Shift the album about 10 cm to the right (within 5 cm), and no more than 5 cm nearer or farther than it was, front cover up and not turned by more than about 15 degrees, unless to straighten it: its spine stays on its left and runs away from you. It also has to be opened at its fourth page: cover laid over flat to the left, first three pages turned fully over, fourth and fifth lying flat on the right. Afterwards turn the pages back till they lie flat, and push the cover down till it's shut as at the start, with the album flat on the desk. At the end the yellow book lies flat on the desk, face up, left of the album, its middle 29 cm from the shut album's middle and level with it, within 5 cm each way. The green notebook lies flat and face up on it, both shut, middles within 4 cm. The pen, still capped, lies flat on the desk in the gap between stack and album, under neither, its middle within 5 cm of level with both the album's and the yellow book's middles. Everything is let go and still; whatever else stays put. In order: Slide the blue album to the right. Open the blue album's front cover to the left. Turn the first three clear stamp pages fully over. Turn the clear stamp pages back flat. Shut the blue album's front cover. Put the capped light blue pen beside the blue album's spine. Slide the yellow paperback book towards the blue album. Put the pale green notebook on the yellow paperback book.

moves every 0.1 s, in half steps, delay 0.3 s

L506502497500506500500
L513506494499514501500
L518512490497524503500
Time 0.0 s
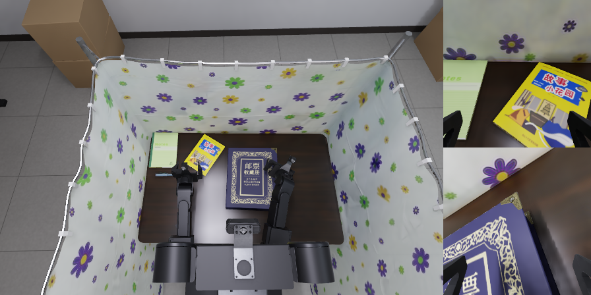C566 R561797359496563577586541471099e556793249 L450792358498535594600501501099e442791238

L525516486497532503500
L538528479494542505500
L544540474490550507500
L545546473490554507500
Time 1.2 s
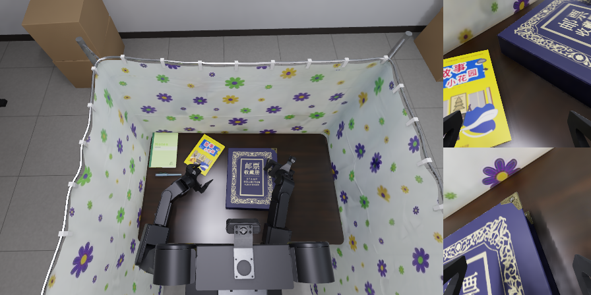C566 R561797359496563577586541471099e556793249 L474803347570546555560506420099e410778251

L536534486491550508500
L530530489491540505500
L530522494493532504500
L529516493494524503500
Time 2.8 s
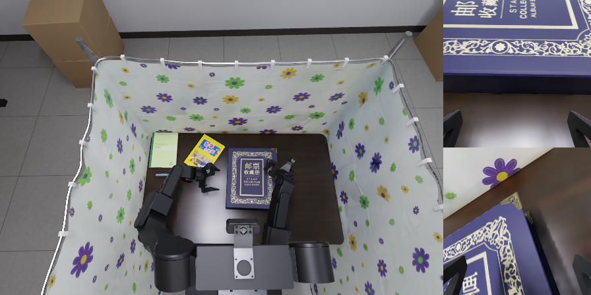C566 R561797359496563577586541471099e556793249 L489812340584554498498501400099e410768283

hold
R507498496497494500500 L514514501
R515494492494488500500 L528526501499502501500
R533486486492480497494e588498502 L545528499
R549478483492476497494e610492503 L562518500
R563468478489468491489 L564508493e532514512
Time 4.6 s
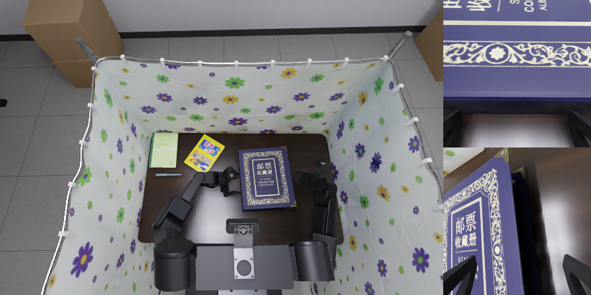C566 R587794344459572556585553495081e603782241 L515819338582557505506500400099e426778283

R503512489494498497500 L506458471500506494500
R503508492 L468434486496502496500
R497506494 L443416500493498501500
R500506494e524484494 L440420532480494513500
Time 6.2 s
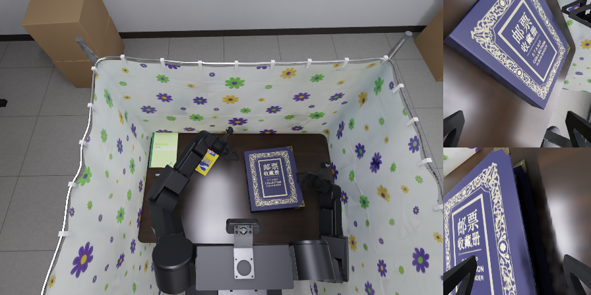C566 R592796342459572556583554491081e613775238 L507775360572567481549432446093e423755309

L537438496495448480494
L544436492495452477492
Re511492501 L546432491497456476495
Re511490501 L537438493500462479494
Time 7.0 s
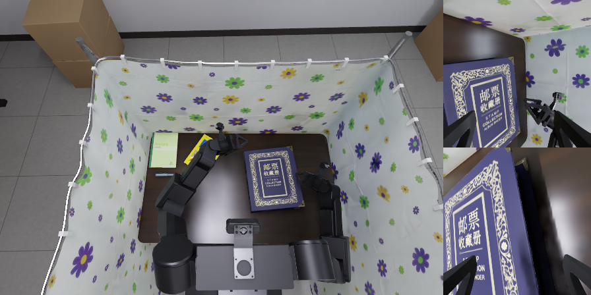C566 R592797342459572556583555491081e614774237 L516755368579550536554416498072e431764304

L506488492503498494500
L505494490
L503494492
L503496492
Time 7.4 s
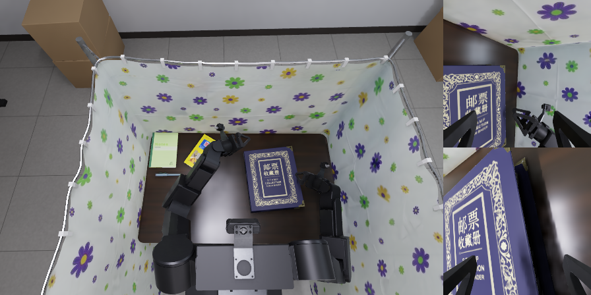C566 R592797342459572556583555491081e614774237 L519751368577547543551414503071e437767304

L503494492
L505496493
L503494497
hold
hold
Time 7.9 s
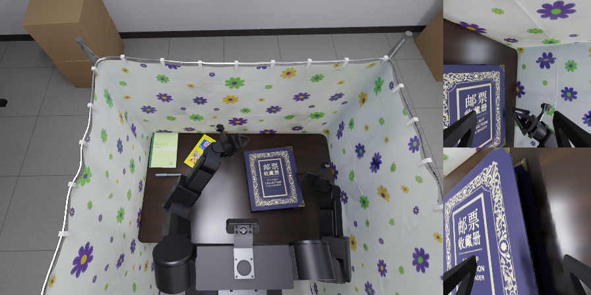C566 R592796342459572557583555491081e615774237 L519752367577547543550414504071e437767304

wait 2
R488512511500496500500 L495500513500494500500
R475524520 L490500525500490500500
R465540529497494500500 L493502519499494499500
R461544538500494500500 L495504513
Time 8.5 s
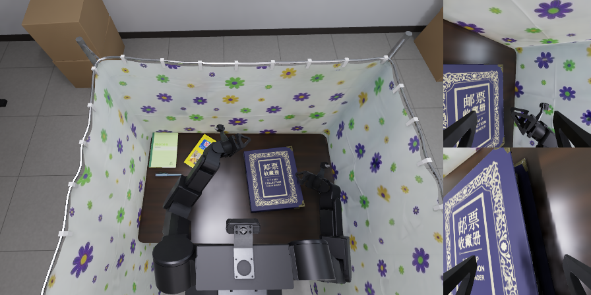C566 R591797342459572556583555491081e615774238 L519751367577545544549413503071e438768303

R452530527 L495508510
R451514509 L497510508
R457470506504500504500 L497508508
R459434508507500505500 L497506506
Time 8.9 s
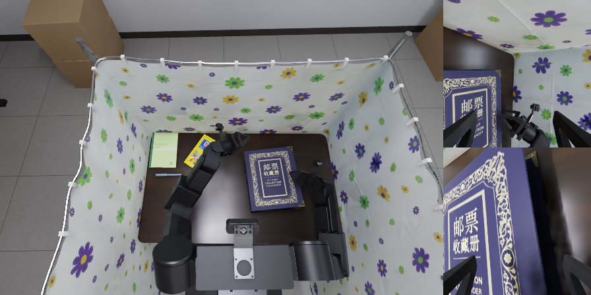C566 R586802346457572555584553496081e614775242 L518749369577544547548412503071e438768303

R454402509510498505500 L498502504
R446384509514498506500
R434378508518496508500
R429380505519496507500
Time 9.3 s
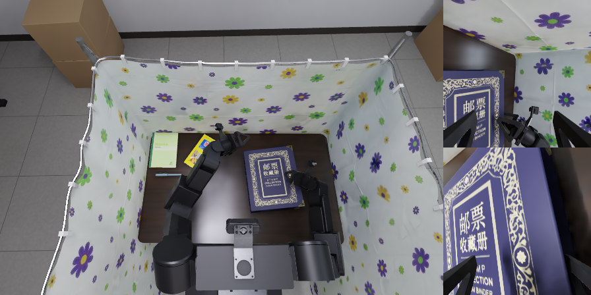C566 R579800344457573553583555492081e610777243 L518751369576545547549413504071e438768303

R423388502518496505492
R416390500518496508492e497498562
R408398500517496509493e499492574
R407404495515492505500
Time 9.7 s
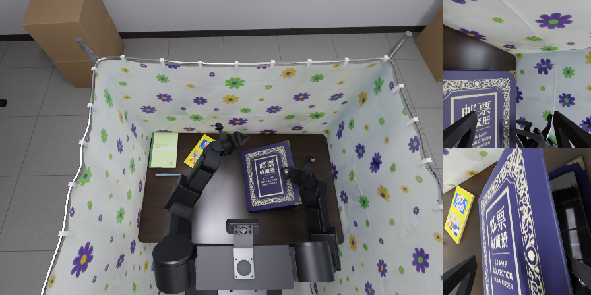C566 R569780344454569557582558496079e608779248 L518751370576545546549413505071e438768303

R405410494515492502500
R397416493514492506500
R381428491511488509500e470480619
R381436491511490509500e470468627
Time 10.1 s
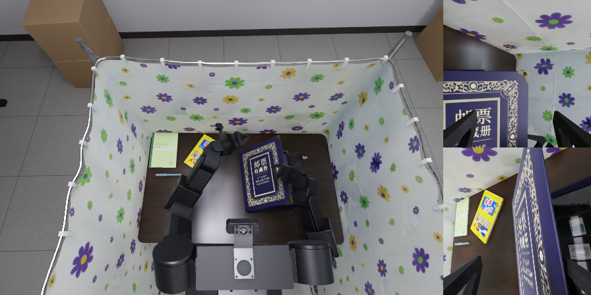C566 R554765342452563561579561499070e607778261 L518751370576545546549413505071e438768303

R390448492510490499500
R393458492508492500500
R403472491506490503500
R428484495503494503500
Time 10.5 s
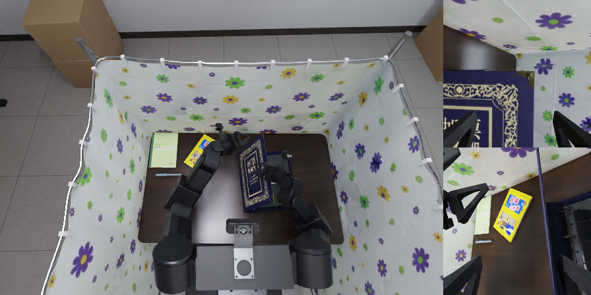C566 R536755341448559561577564503070e602775279 L518751370576545546549413505071e438768303

R490494507e500484521
R528496516e533490492
R586500527503504497500 L487500498
R619506533503506500500 L476502497
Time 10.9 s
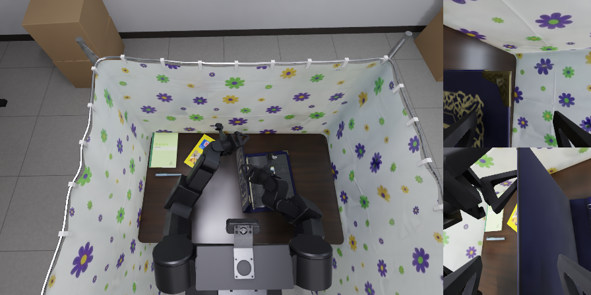C566 R520750338445557562576565508070e592772295 L518751370576545546549413505071e438768303

R640532532500510497500 L463504495501498501500
R644546537496510493500e587494381 L459504494
R633582539489508485500e577482398 L465506488
R623606540487504480500 L469502487
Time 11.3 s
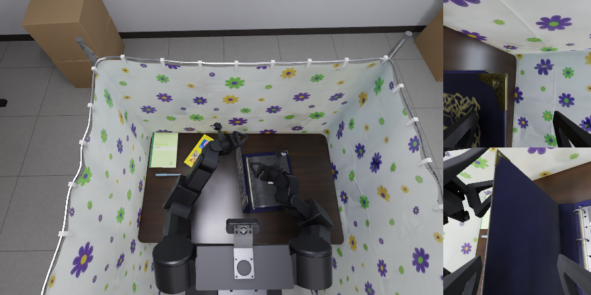C566 R532751341443556559576564513070e604772283 L515751370576545547549413505071e437768303

R600630533483502481500 L484498488
R597636533483502478500 L495496488
R591638529481500476500 L503494489
R593638529480500475500 L503494489
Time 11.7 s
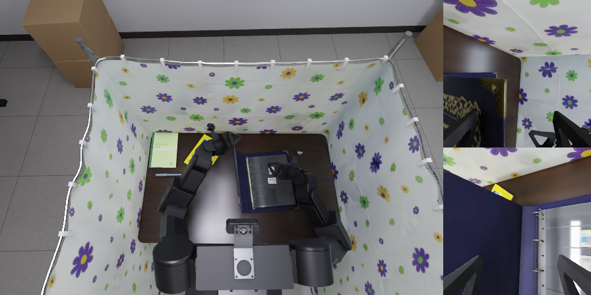C566 R553766346447563556582556513070e618769264 L508753371575546548550413506071e432768301

R582634523481498476500 L503494489
R576628518484500479500 L503496492
R548608511488502487500e490510501 L502498496
R527592506490504492500
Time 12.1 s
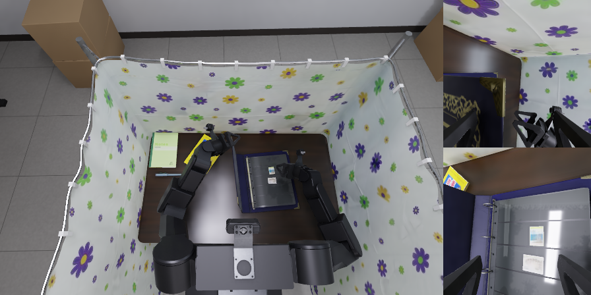C566 R568789351456575549589544513070e623765259 L508752370575546548549413506071e431768300

R503570503
R492560497
R496548496
R500542497
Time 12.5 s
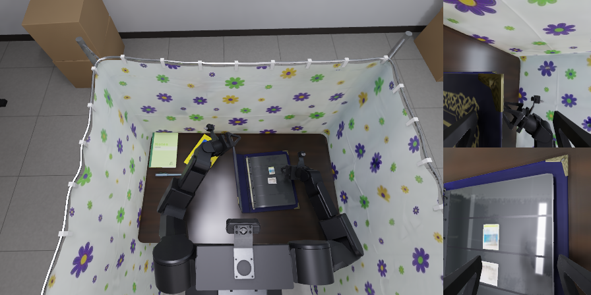C566 R576806353462581545592537511070e624765259 L508752369575545548549413505071e431768300

R499538499
R497536497
R496526498
R497518497
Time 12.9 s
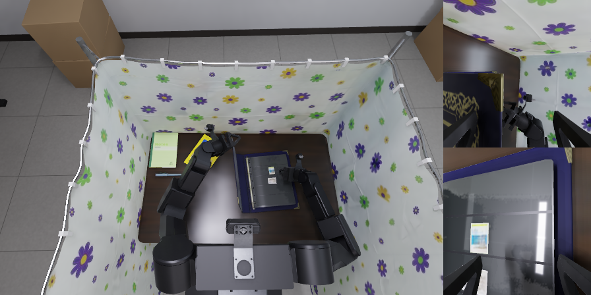C566 R576813353462581545592537511070e622767259 L508752369575545548549413505071e431768300

R497512497
R496510498
R496510498
R496510498
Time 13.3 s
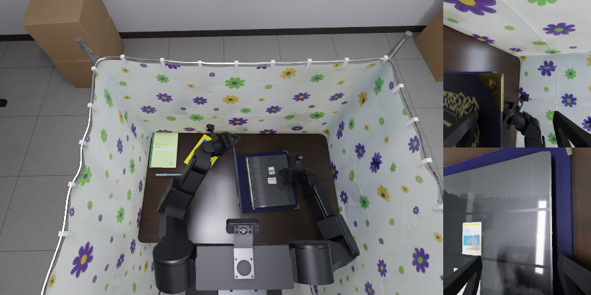C566 R576816353462582544592537510070e621767259 L508752369575545548549413505071e431768300

R497508500
R500506500
hold
hold
hold
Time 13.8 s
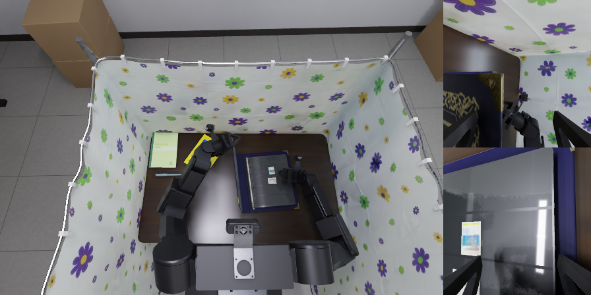C566 R576817353462582544592537510070e621768259 L508752369575545548549413505071e431768300

R503486500
R506472500
R511464503
R517462506
R517478506
R512498508
R505510506
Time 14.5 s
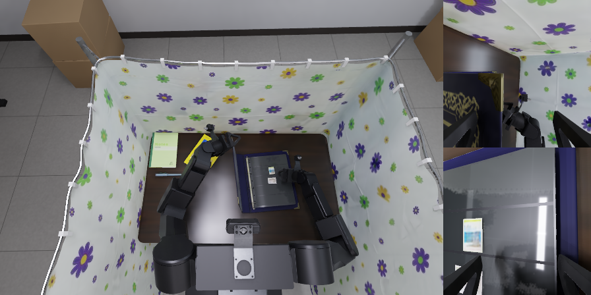C566 R575816352462583542592538509070e621768259 L508752369575545548549413505071e431768300

R507514502
R507514502
R501516501
R499512499
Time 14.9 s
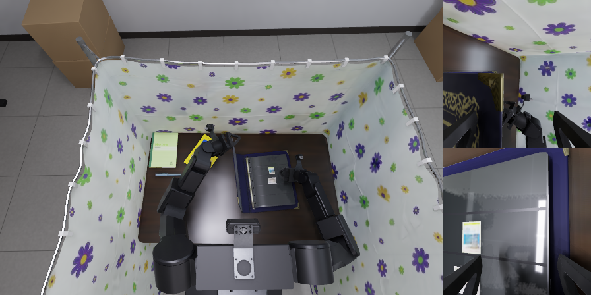C566 R577815353462582543592537510070e622767259 L508752369575545548549413505071e431768300

R497506497
R499506499
R499506499
R497506497
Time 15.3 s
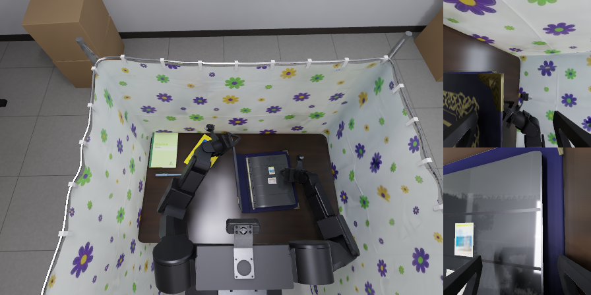C566 R578817353463582544592537510070e621767259 L508752369575545548549413505071e431768300

R497506497
R497506497
R497506497
R499506499
R499506499
R499506499
R497506497
R499506499
R500500497
R501492499
R492492497
R485494498
R476494497
R468494497
R469494496
R469492496501494504500
R478486496501496507500
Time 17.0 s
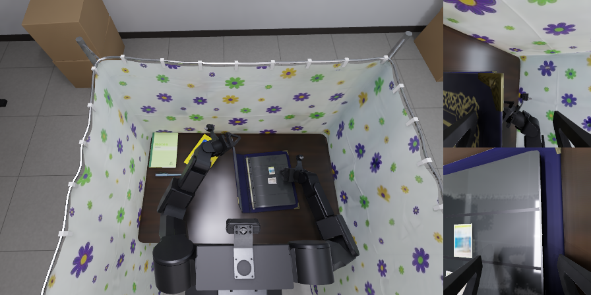C566 R578817353464582544593536507070e621768259 L508752369575545548549413505071e431768300

R483478496501496507500
R486470496499496514500
R492462500502498520500
R501454504503500521500
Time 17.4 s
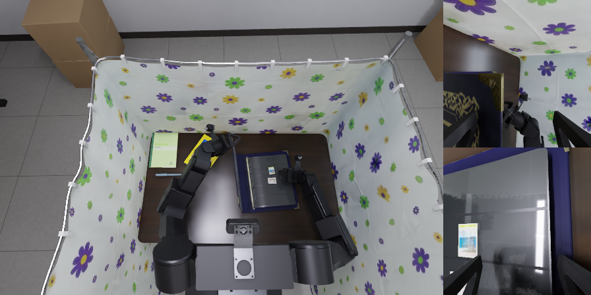C566 R576817353464582544593537508070e620768259 L508752369575545548549413505071e431768300

R501448504502500523500
R500442506502498520500
R496440504503498519500
R490428504509502510500
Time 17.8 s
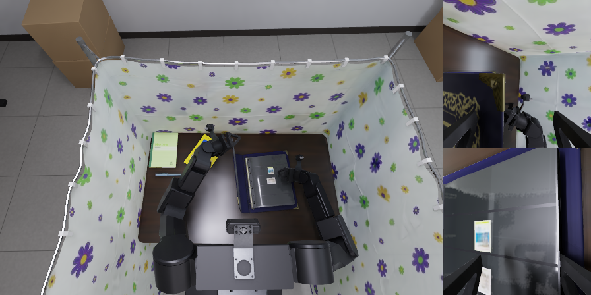C566 R574814352453578542587548508070e621768258 L508752369575545548549413505071e431768300

R484414503515504505500
R466388501520502504500
R452376498520502504500
R434368495521500505495e477518507
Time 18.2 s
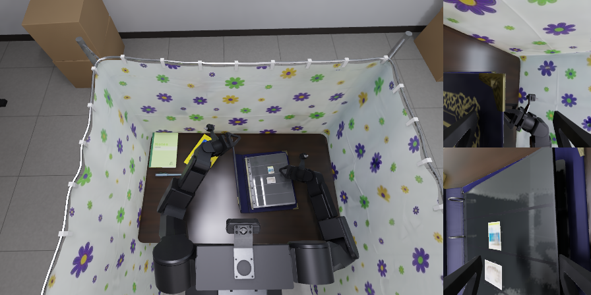C566 R573806352445573542581559504070e621768257 L508752369575545548549413505071e431768300

R420370495521500505495e466526520
R405374497522502510492
R404374498524500505495
R398392495520496504500
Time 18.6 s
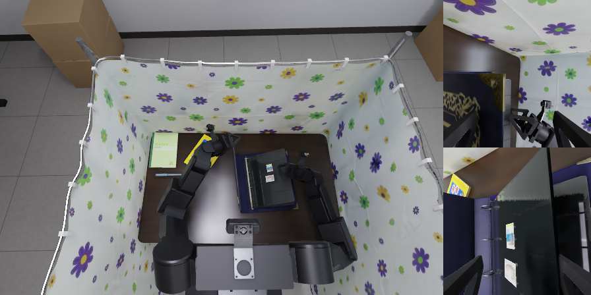C566 R566790351447570549580559502067e619770257 L508752369575545548549413505071e431768300

R396406492517494506500
R415428493514494506500
R437444493511494503500
R470462497507496502500
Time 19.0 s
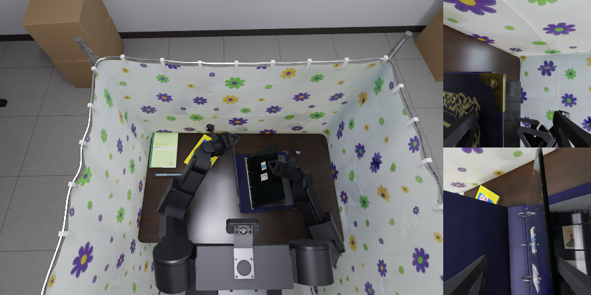C566 R550774350448565556579561503060e611775264 L508752369575545548549413505071e431768300

R487466501507496502500
R500472503508498500500
R500472503508498500500
R501472501507498502500
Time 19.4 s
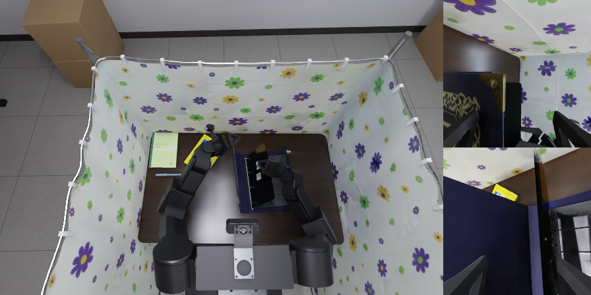C566 R540769349446563556578562505060e606776271 L508752369575545548549413505071e431768300

R501472501507498502500
R501478501506500500500
R503486503
R501494501
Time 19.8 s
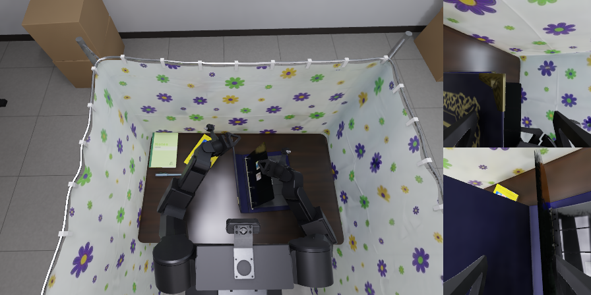C566 R540768349446562557578563506060e606776271 L508752369575545548549413505071e431768300

hold
hold
hold
R517508501
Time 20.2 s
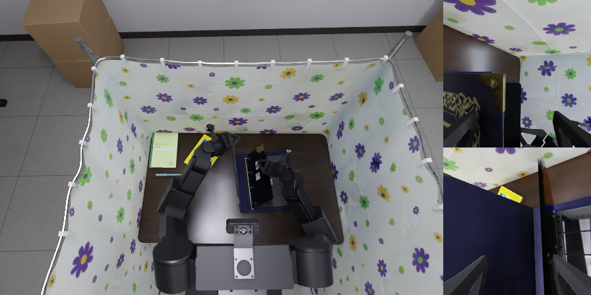C566 R539766349445561557577563508060e606776271 L508752369575545548549413505071e431768300

R535516503500498497500
R570540506
R592568506492502494500
R603594507483504494505
R600600509482502495505
R592608509482502495508
